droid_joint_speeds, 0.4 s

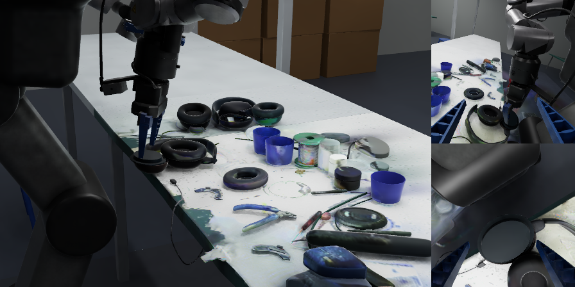R joints -73 -29 95 -110 112 -70 42, 170 -17 61, -17 0 -99, 49 87 -8, 90. L joints -16 62 -34 -74 -21 -86 13, 271 183 252, 0 -100 0, -95 0 31, 94. Camera -140 -1176 513, 35 87 -35, 93 -37 0

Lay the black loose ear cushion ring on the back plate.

[-0.10, -0.51, -0.13, -0.35, 0.00, -0.05, 0.53, 0.11, 0.00, 0.00, 0.00, 0.00, 0.00, 0.00, 0.00, 0.05]
